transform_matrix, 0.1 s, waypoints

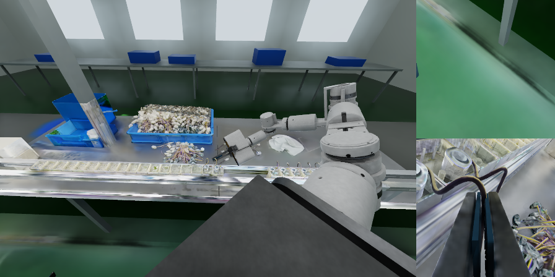R 398 -386 146, 35 87 -34, 87 -16 47, 2. L 516 415 -110, 74 1 -67, 2 -100 0, 94. Base. Head -40 38. Camera 44 -34 668, 60 -51 -62, -65 -76 1
right matrix: -0.355 0.867 0.349 0.398 0.462 -0.162 0.872 -0.386 0.813 0.471 -0.343 0.146; gripper: 0.002
left matrix: 0.668 0.015 0.744 0.516 0.009 -1.000 0.012 0.415 0.744 -0.001 -0.668 -0.110; gripper: 0.094
base: 0.000 0.000 0.000
head: -0.698 0.658

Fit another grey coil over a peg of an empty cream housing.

right matrix: -0.359 0.864 0.353 0.398 0.464 -0.163 0.871 -0.386 0.810 0.476 -0.342 0.146; gripper: 0.000
left matrix: 0.669 0.015 0.743 0.516 0.009 -1.000 0.012 0.415 0.743 -0.001 -0.669 -0.111
base: 0.000 0.000 0.001
head: -0.693 0.658
